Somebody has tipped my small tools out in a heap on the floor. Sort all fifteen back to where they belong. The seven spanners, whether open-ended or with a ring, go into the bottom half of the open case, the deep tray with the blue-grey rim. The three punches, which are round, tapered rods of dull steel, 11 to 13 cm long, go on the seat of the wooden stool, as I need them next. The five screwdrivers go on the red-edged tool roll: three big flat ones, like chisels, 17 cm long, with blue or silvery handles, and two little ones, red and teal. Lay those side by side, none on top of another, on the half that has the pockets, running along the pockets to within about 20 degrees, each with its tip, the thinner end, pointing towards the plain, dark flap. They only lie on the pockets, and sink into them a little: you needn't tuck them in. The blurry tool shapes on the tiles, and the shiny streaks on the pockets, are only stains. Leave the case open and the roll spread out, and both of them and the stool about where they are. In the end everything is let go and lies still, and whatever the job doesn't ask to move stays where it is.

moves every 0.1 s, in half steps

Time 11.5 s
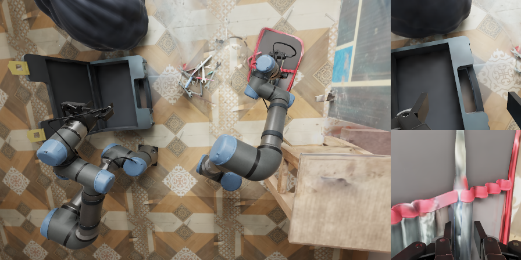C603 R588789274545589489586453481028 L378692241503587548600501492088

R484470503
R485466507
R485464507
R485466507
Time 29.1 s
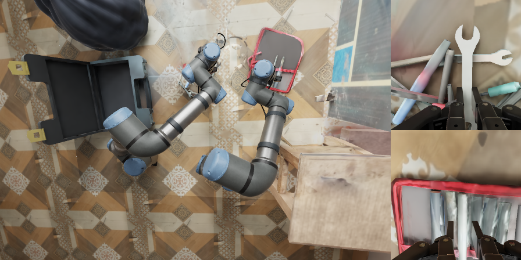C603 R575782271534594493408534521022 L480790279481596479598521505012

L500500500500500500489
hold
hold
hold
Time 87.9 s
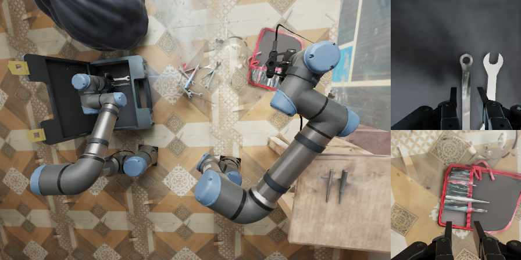C603 R565705273500600500507500600026 L341786263500600500490500599025

R327646593500438500500
R295662577500432500500
R309646566498440500500
R309638535498442500500
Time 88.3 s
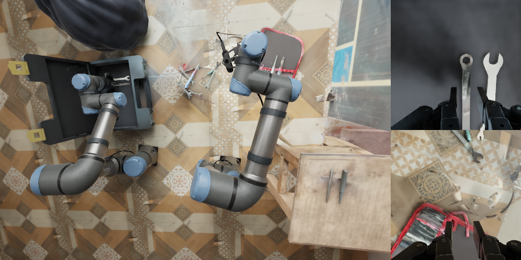C603 R528734289500600500465500594026 L341786263500600500490500599025

R293646514500440500500
R312634508500444500500
R329620484500450500500
R330618467500450500500
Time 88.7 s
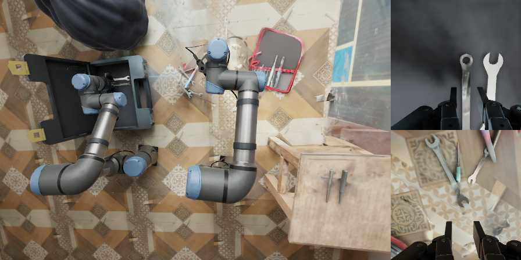C603 R496757289500600500436500577026 L341786263500600500490500599025

R282650444498436500500
R327620442500448500500
R375590446498462500500
R423556463500476500500
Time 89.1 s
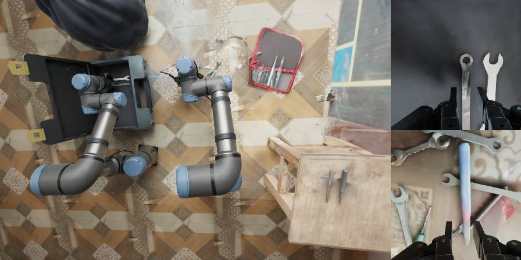C603 R466778279500600500416500554026 L341786263500600500490500599025

R468526482500490500500
R491508496
hold
hold
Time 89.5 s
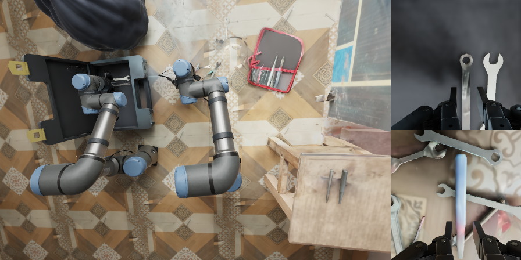C603 R463780278500600501414500552026 L341786263500600500490500599025

hold
R500512500
R500524500
R500534498
R500536498
R500536498
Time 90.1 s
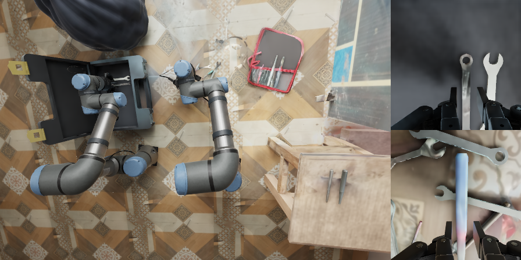C603 R463785278500600501414500552026 L341786263500600500490500599025

R500534498
R499532496
R500528498
R498526498
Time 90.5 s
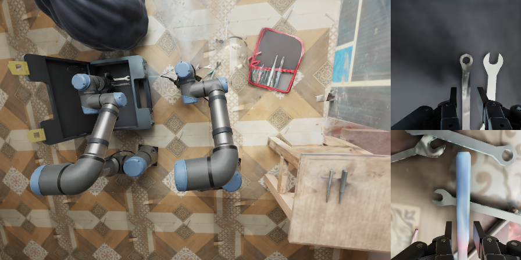C603 R463790278500600501414500552026 L341786263500600500490500599025

R498516498500500500474
R500508498498500500474
R500502498498500500475
R500502498500500500485
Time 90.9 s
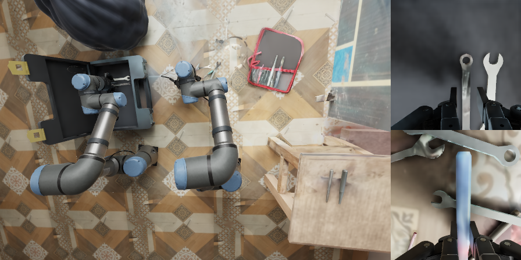C603 R463791278500600500414500552015 L341786263500600500490500599025

R500502500500500500485
R500502500500500500485
hold
hold
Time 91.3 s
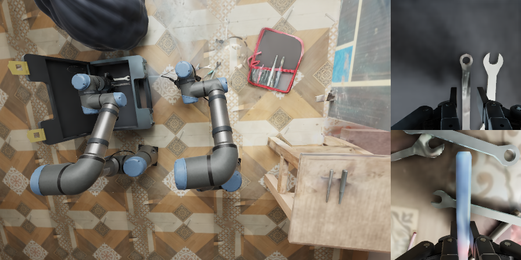C603 R463791278500600500414500552015 L341786263500600500490500599025

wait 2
R500488498
R500476498
R500466500
R499462504
R498462502
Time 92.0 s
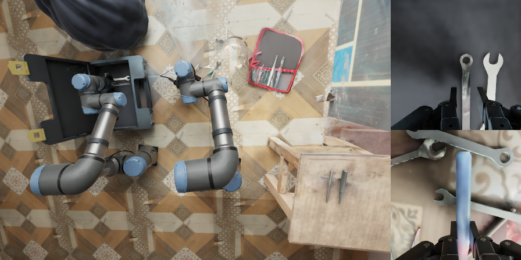C603 R463788277500600500414500552015 L341786263500600500490500599025

R500462502
R500474502
R498486502
R498494502
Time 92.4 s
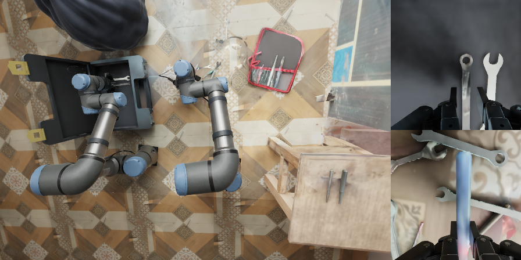C603 R463783277500600500414500552015 L341786263500600500490500599025

R498496502
R500496502
R500496502
R500496502
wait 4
R511500504500498500490
R540500516502496498490
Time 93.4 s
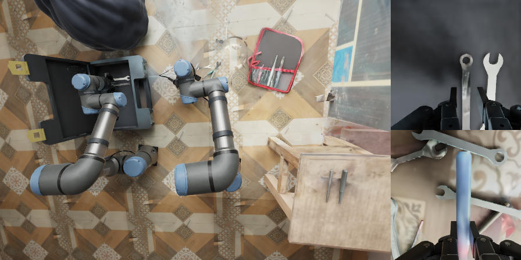C603 R464783278500600500414500551015 L341786263500600500490500599025

R584502532501492496490
R630504545502488491490
R670506551500486490490
R702506551500484488490
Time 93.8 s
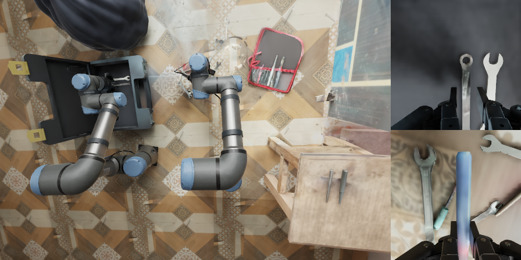C603 R483783285504600502411503546015 L341786263500600500490500599025

R725508542498482488490
R738506527497480486490
R743506510495480487490
R740506494493482485490
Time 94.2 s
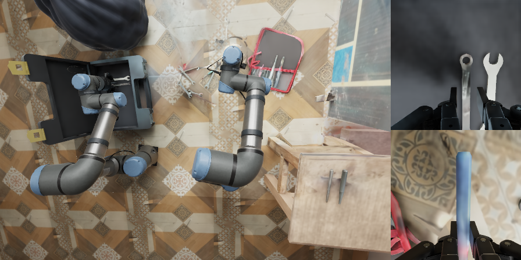C603 R531783291513599501407512534015 L341786263500600500490500599025

R725506481491482487490
R700506471490484490490
R667504466490488492490
R626506468491492494490
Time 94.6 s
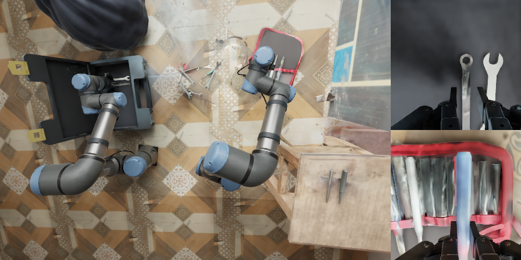C603 R565783286519598497405519524016 L341786263500600500490500599025

R579504478495494497490
R534504489
R507504496
hold
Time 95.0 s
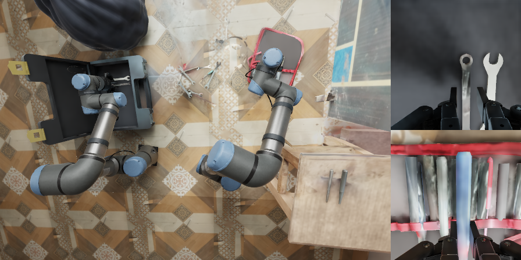C603 R573784284520598496405520522016 L341786263500600500490500599025

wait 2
R500514500
R500526500
R500534500
R500532498
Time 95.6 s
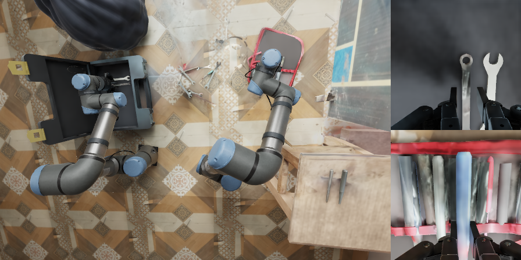C603 R573787284520598496405520522016 L341786263500600500490500599025

R500528498
R500526498
R500516500498500500514
R500508500498500500510
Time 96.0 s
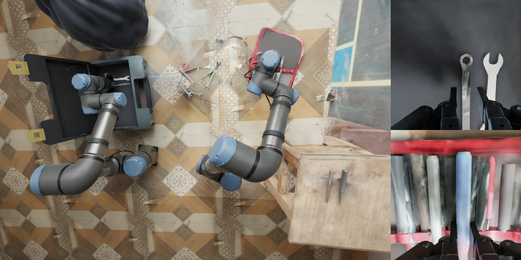C603 R572791284520598496405520522016 L341786263500600500490500599025

R500502500500500500510
hold
hold
hold
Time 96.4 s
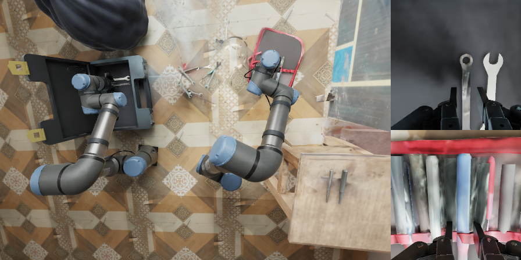C603 R572791284520598496405520522025 L341786263500600500490500599025

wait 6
R498488500
R496476501
R494466501
R492466502
R492466502
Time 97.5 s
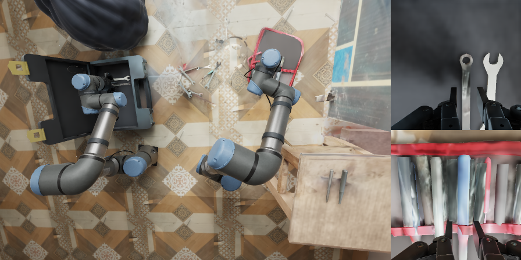C603 R572786284520598496405520522025 L341786263500600500490500599025

R492468502
R494480501
R496492501
hold
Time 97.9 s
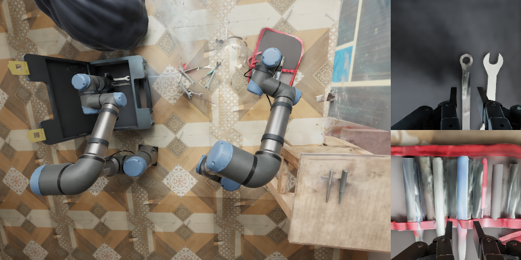C603 R571783284520598496405520522025 L341786263500600500490500599025

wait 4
L527482511500508500500
L590438531500524500500
L670380545500542500500
L721344534500554500500
